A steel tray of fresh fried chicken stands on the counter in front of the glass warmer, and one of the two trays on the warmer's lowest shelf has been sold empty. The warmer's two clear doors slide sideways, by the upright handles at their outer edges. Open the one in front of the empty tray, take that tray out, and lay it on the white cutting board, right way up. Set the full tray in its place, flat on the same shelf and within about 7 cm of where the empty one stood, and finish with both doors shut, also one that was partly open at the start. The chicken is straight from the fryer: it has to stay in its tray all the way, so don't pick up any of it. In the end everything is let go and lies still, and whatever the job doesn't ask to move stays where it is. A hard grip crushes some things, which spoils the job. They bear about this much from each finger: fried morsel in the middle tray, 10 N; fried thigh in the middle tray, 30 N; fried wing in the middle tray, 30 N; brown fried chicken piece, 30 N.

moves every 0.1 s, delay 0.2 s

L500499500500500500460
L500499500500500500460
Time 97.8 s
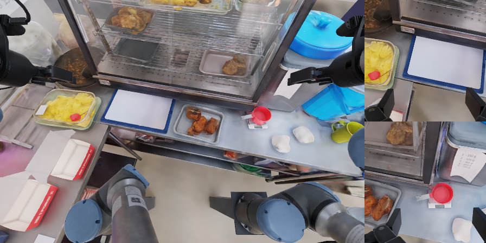C564 R591591328501588547600498500087 L409591329501588547600498501087

L500499500500500500460
L500499500500500500460
L500499500500500500467
L500500500500500500475
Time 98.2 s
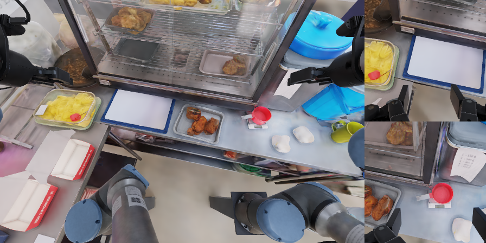C564 R591591328501588547600498500087 L409591329501588547600498501051

L500500500500500500487
hold
hold
hold
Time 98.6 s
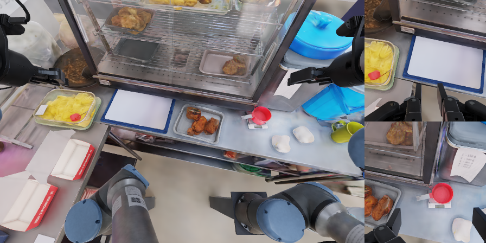C564 R591591328501588547600498500087 L409591329501588547600498501021

L497499505
L491496520503501500500
L483493540506503500500
L476491560510505500500
L472492576511506500500
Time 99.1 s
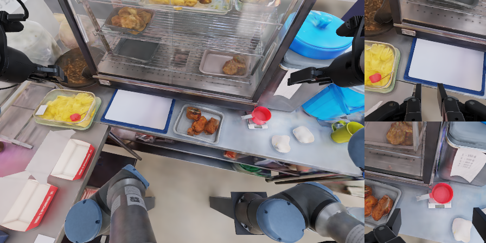C564 R591591328501588547600498500087 L407590333502587549600498501022

L471495587513506500500
L473500593513507500500
L477506593514508499500
L482512589513508499500
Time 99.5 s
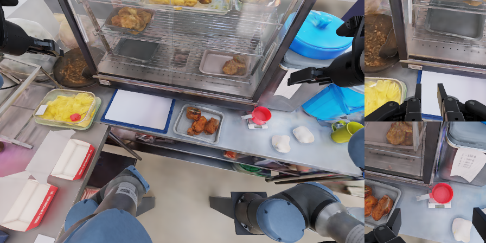C564 R591591328501588547600498500087 L397588360506579560600498493022

L488516580512508499500
L493518567510507500500
L497516551508505499500
L499511531505503499500
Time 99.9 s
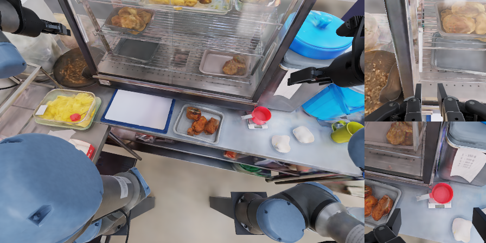C564 R591591328501588547600498500087 L391592392513569571599499483022

L500504514
L500500503
hold
hold
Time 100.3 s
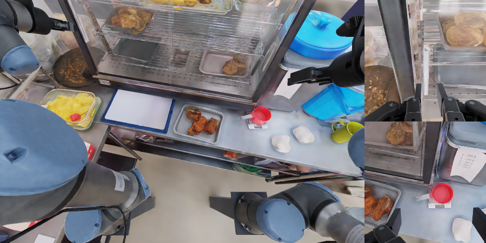C564 R591591328501588547600498500087 L390596402516564575598499479022

hold
L501504504
L502509508
L502513511
L502513511
L502513511
L502513511
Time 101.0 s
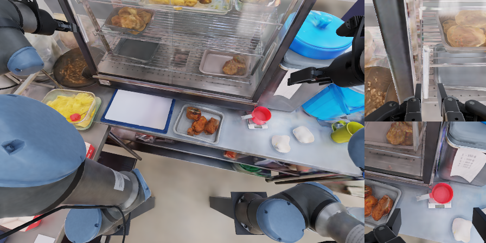C564 R591591328501588547600498500087 L391598405516564575598500479022

L502512511
L502510510
L502509509
L501508509
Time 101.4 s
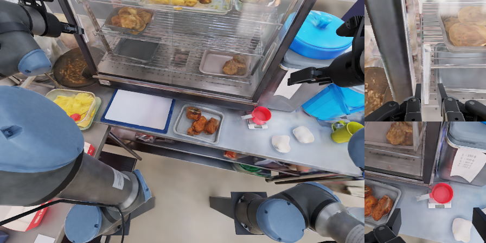C564 R591591328501588547600498500087 L392603409516564575598500479022

L507506505
L512502501
L516501497
L517500496
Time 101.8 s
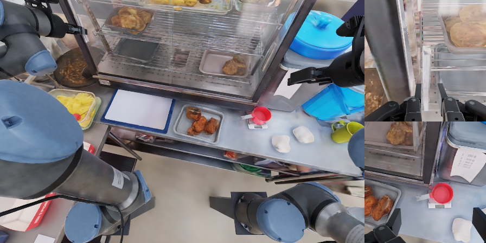C564 R591591328501588547600498500087 L393605412516564575598500479022

L517500496
L517500496
L517499496
L516499496
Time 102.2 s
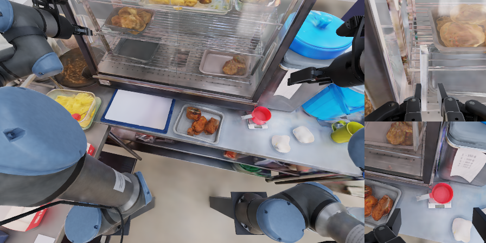C564 R591591328501588547600498500087 L399606410516564575598500479022

L516499496
L516499496
L517500496
L517500496
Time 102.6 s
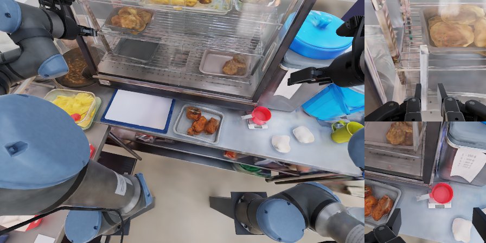C564 R591591328501588547600498500087 L405606409516564575598499479022

L517500496
L517500496
L517499496
L515499497
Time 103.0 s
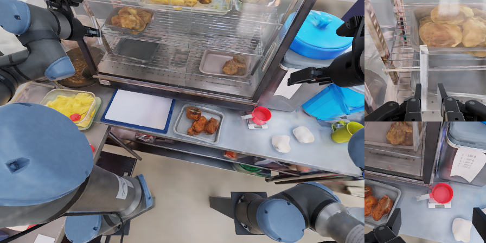C564 R591591328501588547600498500087 L411606408516564575598500479022

L516500497
L516500497
L518500496
L517499496
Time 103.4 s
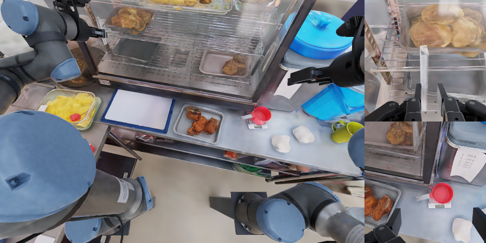C564 R591591328501588547600498500087 L416606407516564575598500479022

L517499496
L516499496
L517499496
L516499496
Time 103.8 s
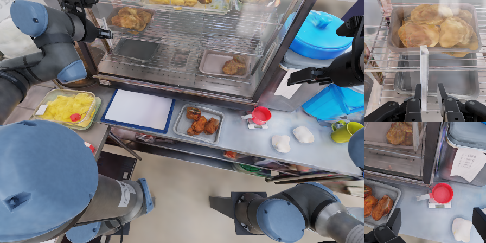C564 R591591328501588547600498500087 L422606406516564575598500479022

L516499496
L516499496
L516500496
L517500496
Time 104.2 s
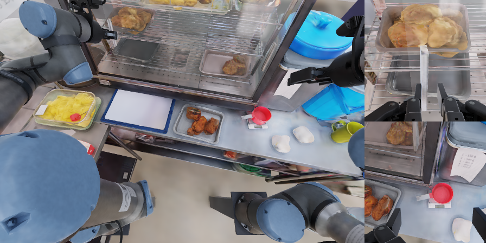C564 R591591328501588547600498500087 L428606404516564575598500479022

L517500496
L517500496
L517499496
L515499496
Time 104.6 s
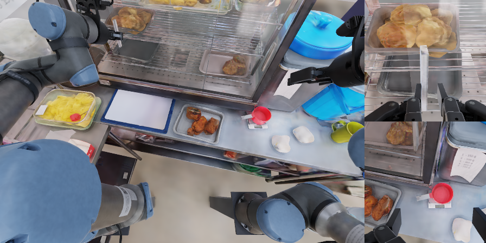C564 R591591328501588547600498500087 L434606403516564575598500479022

L516499496
L516500496
L517500496
L517500496
